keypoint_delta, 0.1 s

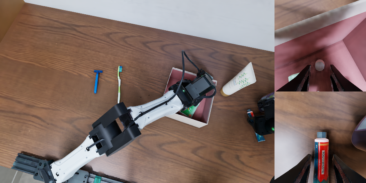R 493 744 139, -10 91 39, 98 2 20, 37. L 249 732 271, 43 78 46, 73 0 -68, 32. Camera 760, 0 94 34, 100 0 0

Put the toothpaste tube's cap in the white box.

R496437497521498523529481524 L491418496523477507517482514
